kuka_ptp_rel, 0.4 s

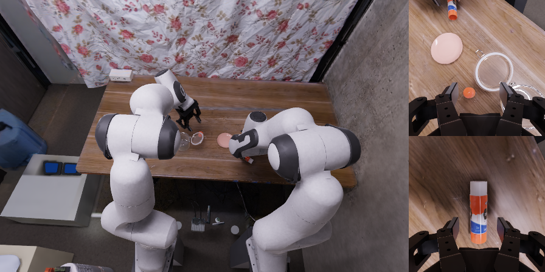R joints 11 10 0 -149 1 159 90, 432 -167 52, 0 0 -100, -82 57 0, 52. L joints -14 17 8 -118 -34 120 104, 531 105 153, -19 -42 -88, -74 66 -15, 56. Camera -146 45 1141, 53 0 -85, 4 -100 2

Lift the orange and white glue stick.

R: PTP_REL {A1 0.04, A2 0.19, A3 -0.01, A4 0.13, A5 -0.04, A6 0.11, A7 0.09}
R: GRIP(52.0)
L: PTP_REL {A1 0.69, A2 0.24, A3 -0.60, A4 0.33, A5 0.13, A6 -0.32, A7 -0.20}
L: GRIP(55.6)
